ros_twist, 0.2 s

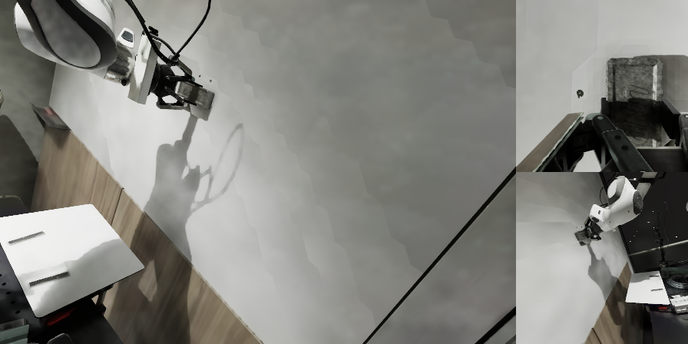R 572 48 497, 95 -31 4, 3 -3 -100, 50. Camera 107 -449 522, 89 39 -24, 46 -78 43

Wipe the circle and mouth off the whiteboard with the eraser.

twist: {linear: {x: -0.070, y: 0.027, z: -0.001}, angular: {x: -0.03, y: 0.07, z: 0.03}}
gripper: {position: 0.010}
